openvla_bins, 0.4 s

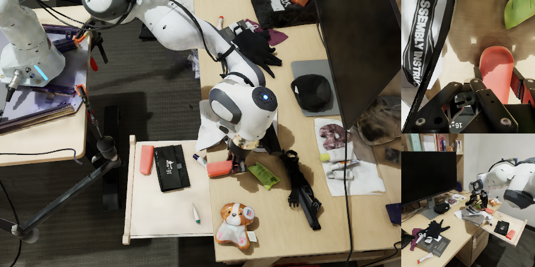R 100 105 1125, -16 56 81, 18 83 -53, 38. Camera 1071, -1 -46 -89

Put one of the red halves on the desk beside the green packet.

128 128 128 128 128 128 15
